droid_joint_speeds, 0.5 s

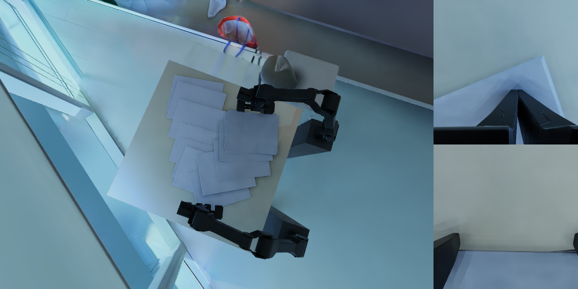R joints 0 120 85 -54 1 76, 389 -283 13, 1 -1 -100, -97 -23 -1, 86. L joints 0 138 116 -66 -1 -103, 472 277 14, 2 1 -100, 97 22 3, 0. Camera 470 81 1070, 4 -12 -99, -95 -32 0

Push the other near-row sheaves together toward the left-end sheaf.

[0.09, -0.01, -0.03, 0.02, 0.01, 0.10, 0.00, -0.05, 0.08, 0.14, -0.06, 0.00, -0.05, 1.00]
